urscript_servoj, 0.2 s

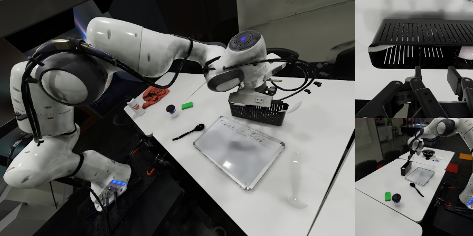R joints -28 52 -1 -80 27 149 -57, 722 -367 181, 42 5 -91, -9 100 1, 40. Camera 250 -541 610, 30 72 -63, 66 -63 -41
servoj([-0.4967, 0.9047, -0.0156, -1.3956, 0.4772, 2.6091, -0.9907])
rq_move(138)

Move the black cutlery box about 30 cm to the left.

servoj([-0.4749, 1.0687, -0.0488, -1.1775, 0.4488, 2.5540, -0.9231])
rq_move(140)
